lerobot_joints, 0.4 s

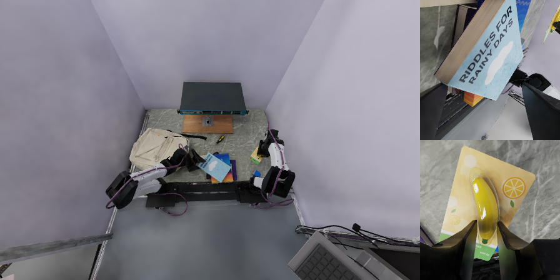R joints -19 70 50 -51 0 1, 216 -377 106, 31 -10 -95, -34 -94 -1, 23. L joints -42 60 17 6 19 -77, 153 50 96, 35 -75 -56, 25 -50 83, 87. Camera -180 12 975, 51 -3 -86, -2 -100 3
{"right_j1.pos": -18.9, "right_j2.pos": 70.5, "right_j3.pos": 49.8, "right_j4.pos": -50.6, "right_j5.pos": 0.2, "right_j6.pos": 1.5, "right_grip.pos": 26, "left_j1.pos": -41.7, "left_j2.pos": 59.8, "left_j3.pos": 17.1, "left_j4.pos": 6.2, "left_j5.pos": 18.9, "left_j6.pos": -77.3, "left_grip.pos": 100}

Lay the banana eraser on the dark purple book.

{"right_j1.pos": -18.5, "right_j2.pos": 69.0, "right_j3.pos": 51.9, "right_j4.pos": -52.4, "right_j5.pos": 0.5, "right_j6.pos": 1.8, "right_grip.pos": 0, "left_j1.pos": -41.7, "left_j2.pos": 59.8, "left_j3.pos": 17.2, "left_j4.pos": 6.2, "left_j5.pos": 18.9, "left_j6.pos": -77.3, "left_grip.pos": 100}
